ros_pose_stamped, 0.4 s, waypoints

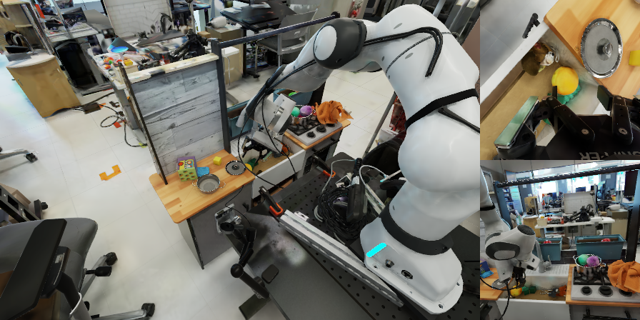R 628 -9 8, 14 45 -88, 65 63 42, 67. Camera -15 472 781, 60 -40 -70, -56 -83 -1
pose: {position: {x: 0.6279, y: -0.0093, z: 0.0075}, orientation: {x: -0.358, y: -0.902, z: -0.242, w: 0.020}}
gripper: {position: 0.0668}

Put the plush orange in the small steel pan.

pose: {position: {x: 0.6351, y: -0.0004, z: -0.0593}, orientation: {x: -0.385, y: -0.876, z: -0.288, w: -0.030}}
gripper: {position: 0.0669}
